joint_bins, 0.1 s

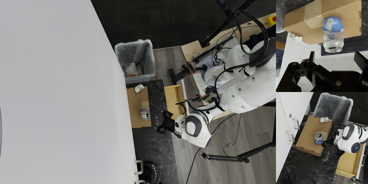R joints -1 8 25 -132 -77 133 124, 571 116 438, 55 -50 -67, 67 74 -1, 88. Camera 647 -19 1367, -3 -8 -100, -94 35 0

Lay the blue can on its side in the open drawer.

128 128 128 128 128 128 128 254
